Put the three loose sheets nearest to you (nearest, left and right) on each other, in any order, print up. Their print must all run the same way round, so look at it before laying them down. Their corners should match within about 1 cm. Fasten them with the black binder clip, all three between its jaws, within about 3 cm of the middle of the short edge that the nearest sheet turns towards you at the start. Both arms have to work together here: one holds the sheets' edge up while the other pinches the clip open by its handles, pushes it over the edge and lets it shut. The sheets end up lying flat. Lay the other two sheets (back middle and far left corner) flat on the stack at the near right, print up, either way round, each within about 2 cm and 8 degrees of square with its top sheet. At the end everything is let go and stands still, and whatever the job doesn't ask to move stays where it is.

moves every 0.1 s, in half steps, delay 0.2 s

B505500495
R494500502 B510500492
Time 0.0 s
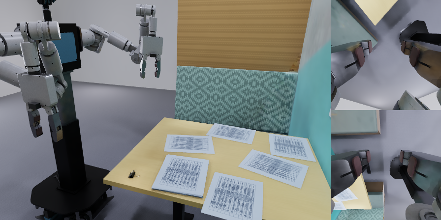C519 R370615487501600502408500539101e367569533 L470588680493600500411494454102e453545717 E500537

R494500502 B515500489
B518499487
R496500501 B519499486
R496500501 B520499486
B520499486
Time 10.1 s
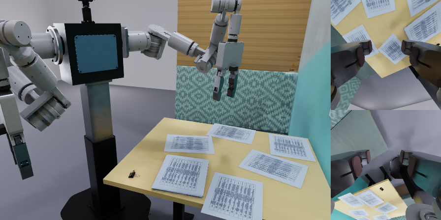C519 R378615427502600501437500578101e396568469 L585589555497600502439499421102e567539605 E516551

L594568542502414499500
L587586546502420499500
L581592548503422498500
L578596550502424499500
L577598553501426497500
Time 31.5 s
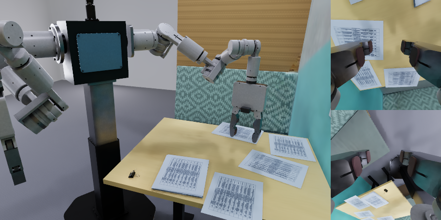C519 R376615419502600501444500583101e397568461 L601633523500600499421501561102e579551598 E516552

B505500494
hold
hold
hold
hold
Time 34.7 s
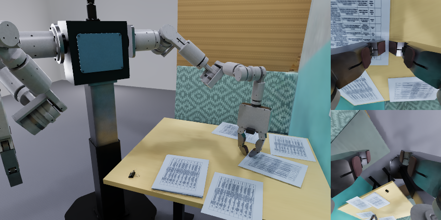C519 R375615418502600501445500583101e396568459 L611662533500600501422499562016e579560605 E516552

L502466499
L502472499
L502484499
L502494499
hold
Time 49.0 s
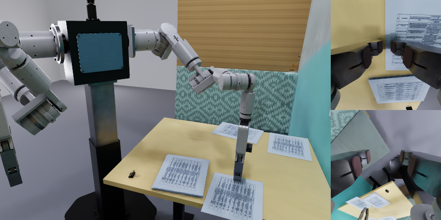C519 R375615418502600501445500583101e396568459 L584663482500600500461500408020e560561561 E516552

L500504500500500500491
L500506503
L500506500
L500504500
hold
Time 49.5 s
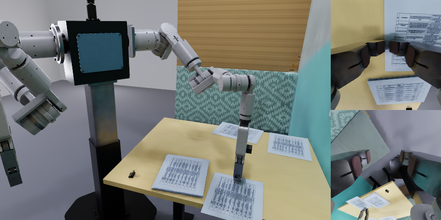C519 R375615418502600501445500583101e396568459 L584664482500600500461500408015e560562561 E516552

L498492501
L498480501
L500470500
L502466499
L502468499
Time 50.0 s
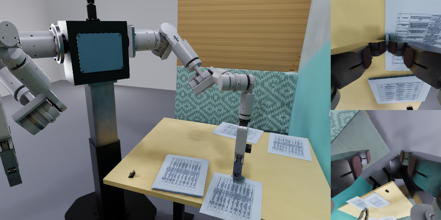C519 R374615418502600501445500584101e396568459 L582660482500600501460501408015e560561560 E516552

L502472499
L502484499
L502494499
hold
hold
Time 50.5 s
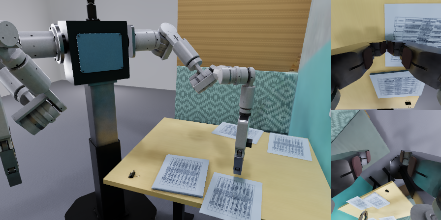C519 R374615418502600501445500584101e396568459 L583656482500600501460501408016e561559560 E516552

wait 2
L500498500500500500510
L500494500500500500510
L500490500500500500511
L500486500500500500508
L499476498500500500514
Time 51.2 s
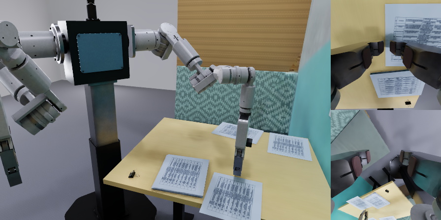C519 R375615418502600501445500583101e396568459 L583655482500600501460501408033e561559559 E516552

L500470497500500500514
L502472499
L502476499
L503460498
L505444496
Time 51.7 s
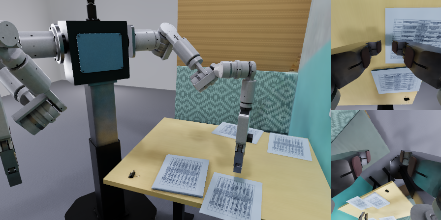C519 R375615418502600501445500583101e396568459 L583649482500600501460501408045e562555558 E516552

L515440490499500498539
L523442487499500498539
L520460489500500500530
L517478492500500500516
L509492495500500500506
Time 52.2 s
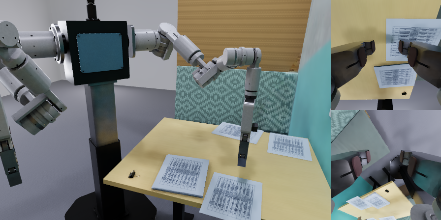C519 R375615418502600501445500583101e396568459 L588635481501600501461501408095e564549556 E516552

hold
hold
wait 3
L494508502500500500496
L485516504
L467540510500500500487
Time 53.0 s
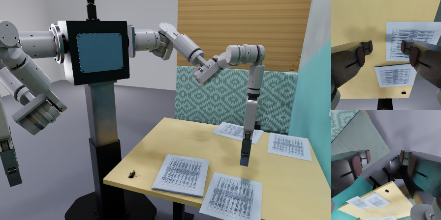C519 R375615418502600501445500583101e396568459 L587636480501600501461501408096e563550557 E516552

L457558516500502500485
L448580521500502500482
L448592521500502500477
L466586515501502502493
L488570507501500502487
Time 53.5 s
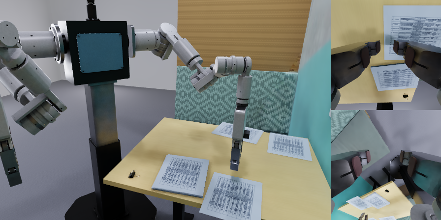C519 R375615418502600501445500583101e396568459 L575654484500600500459500409053e561560561 E516552

L498544504
L500526503
L500516500500500500488
L501512502500500500491
L501508502
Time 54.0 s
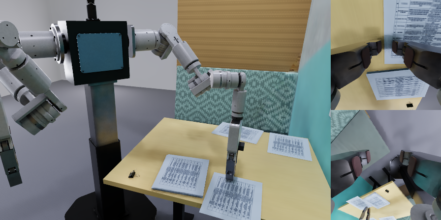C519 R375615418502600501445500583101e396568459 L576662484500600500460500408023e559566564 E516552

L500504500500500500490
L498504501500500500480
L500508503
L500506503
L500506500
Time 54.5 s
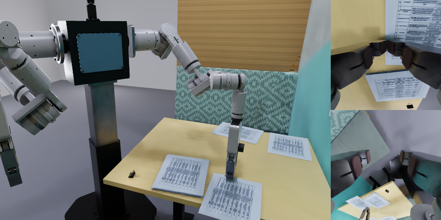C519 R375615418502600501445500583101e396568459 L575664484500600500460500408013e559567564 E516552

L500504500
hold
L501490502
L501480502
L500470500
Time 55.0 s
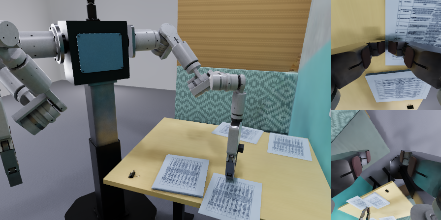C519 R375615418502600501445500583101e396568459 L575663485500600500460500408016e559566564 E516552

L499462498
L500466497
L502472499
L502484499
L502494499
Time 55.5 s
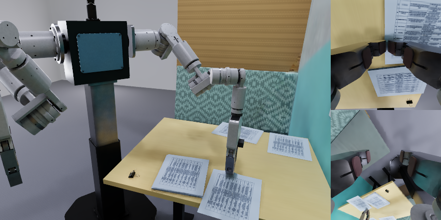C519 R375615418502600501445500583101e396568459 L575656485500600501459501409015e560565563 E516552

hold
hold
hold
L512488519
L526476536
